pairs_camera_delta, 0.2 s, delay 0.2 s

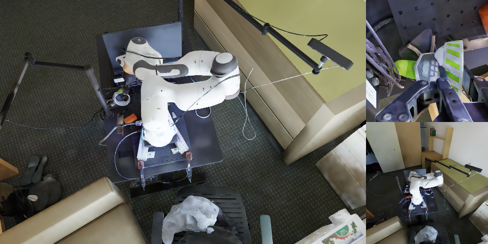R -319 -158 1625, -33 64 69, 4 74 -67, 25. Camera 1473, 0 -45 -90

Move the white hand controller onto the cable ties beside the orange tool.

position x=+2 y=+0 z=+1 rotation rx=-0.2 ry=+0.1 rz=-0.1 grip=+31
